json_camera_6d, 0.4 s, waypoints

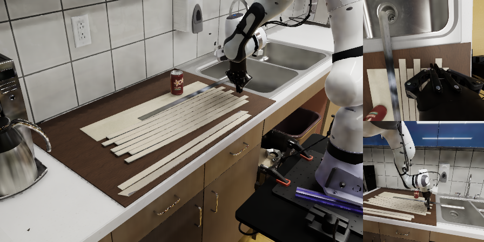R 258 -140 1559, 15 77 62, 70 36 -62, 9. Camera 881, 0 -87 -50
{"arm": {"position": [0.258, -0.140, 1.559], "rotation": [0.698, -0.525, 0.487, 0.699, 0.356, -0.620], "gripper": 0.009}}

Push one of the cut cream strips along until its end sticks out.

{"arm": {"position": [0.262, -0.132, 1.567], "rotation": [0.697, -0.523, 0.491, 0.701, 0.352, -0.621], "gripper": 0.000}}
